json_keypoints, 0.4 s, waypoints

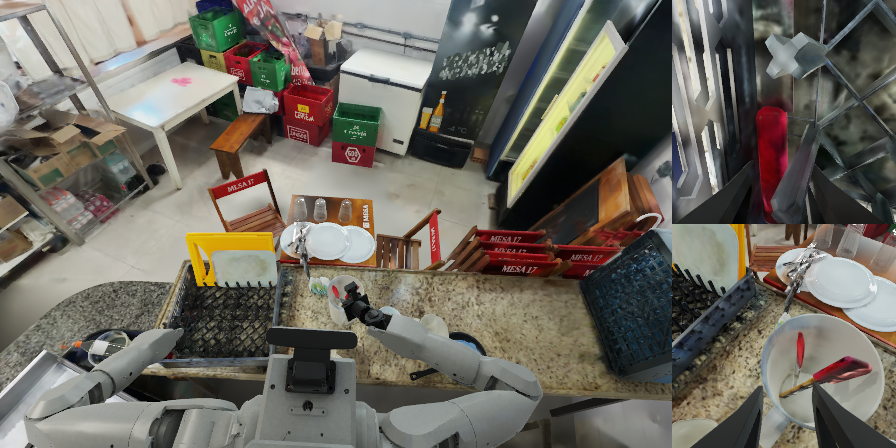R 482 -85 339, 67 47 -58, 58 -82 0, 34. L 351 660 49, 6 32 -94, 6 -95 -32, 34. Camera -52 -39 1439, 64 1 -77, 5 -100 3
{"right": {"points": [401.6, -141.7, 407.8, 465.9, -63.1, 338.4, 497.2, -107.2, 338.6]}, "left": {"points": [343.4, 621.2, 162.5, 352.4, 634.7, 40.6, 349.0, 685.6, 57.8]}}

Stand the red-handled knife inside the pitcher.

{"right": {"points": [401.6, -141.7, 407.8, 465.7, -62.8, 338.4, 497.4, -107.4, 338.6]}, "left": {"points": [340.3, 625.8, 151.3, 348.6, 639.3, 29.2, 345.2, 690.9, 46.9]}}
